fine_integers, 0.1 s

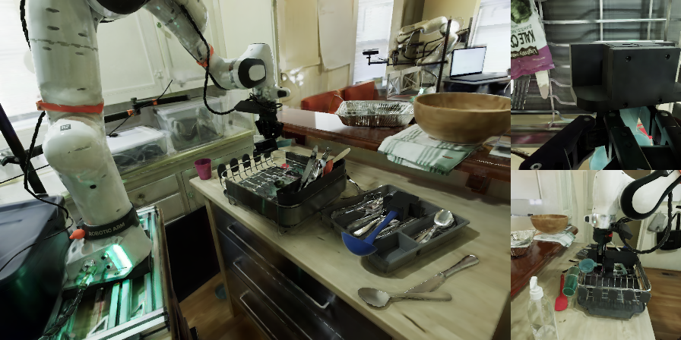R 552 182 186, 3 -2 -100, -31 95 -3, 23. Camera 179 -651 515, 30 85 -43, 92 -38 -10
55247,18241,18591,-4821,30755,-347,2304

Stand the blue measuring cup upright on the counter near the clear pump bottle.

54266,18183,21350,-5280,30985,-48,42
